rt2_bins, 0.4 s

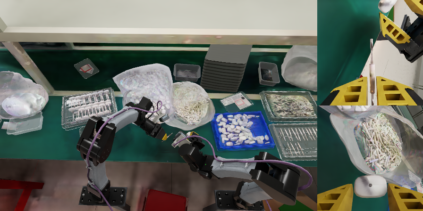R 267 -90 99, 90 6 -42, 37 -60 71, 33. L 257 34 107, -32 -77 -56, -47 -38 79, 5. Camera -115 44 965, 54 2 -84, 3 -100 -1

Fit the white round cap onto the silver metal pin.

0 122 126 132 74 118 153 255 128 128 128 128 128 128 255
